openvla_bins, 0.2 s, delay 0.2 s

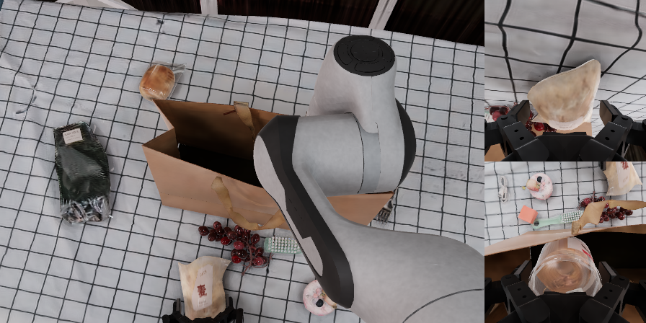R 125 21 914, -4 44 90, -97 -25 8, 82. L -74 268 1049, -7 -45 89, -100 8 -4, 85. Camera 1111, 0 -31 -95

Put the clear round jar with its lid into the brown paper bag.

129 133 140 126 128 128 126 128 128 129 128 128 128 255
